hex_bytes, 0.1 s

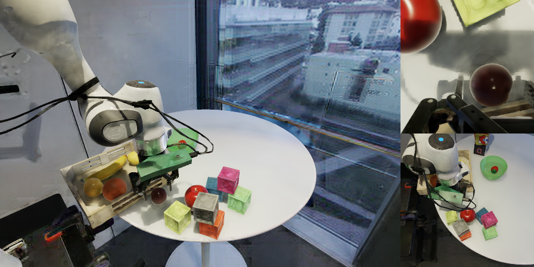R -139 472 475, 0 100 -1, -87 0 -50, 75. Camera 510, -1 48 88, 100 1 0

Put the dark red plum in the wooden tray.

80080080080080080024C
